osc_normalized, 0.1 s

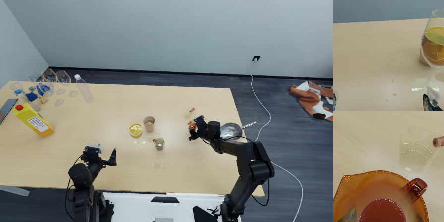R 434 -162 62, 70 49 -52, 57 -82 -1, 50. L 237 295 158, 96 -16 -22, -16 -99 1, 86. Camera -86 -2 872, 62 1 -78, 3 -100 1

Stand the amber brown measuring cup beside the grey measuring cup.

[-0.045, 0.027, -0.003, -0.002, -0.005, -0.010, 0.09, 0.000, 0.000, 0.000, 0.000, 0.000, 0.000, -0.97]
